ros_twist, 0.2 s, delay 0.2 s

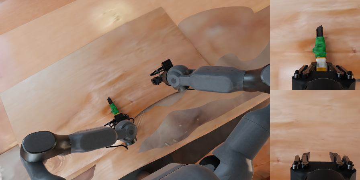R 486 -311 144, 39 4 -92, 7 -100 -1, 57. L 407 -29 49, 48 1 -88, 2 -100 0, 26. Camera 167 -12 1210, 28 -14 -95, -45 -89 0

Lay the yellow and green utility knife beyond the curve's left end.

right_twist: {linear: {x: -0.003, y: 0.000, z: -0.001}, angular: {x: 0.00, y: 0.00, z: 0.00}}
right_gripper: {position: 0.056}
left_twist: {linear: {x: -0.002, y: 0.001, z: -0.025}, angular: {x: -0.01, y: 0.02, z: 0.00}}
left_gripper: {position: 0.009}
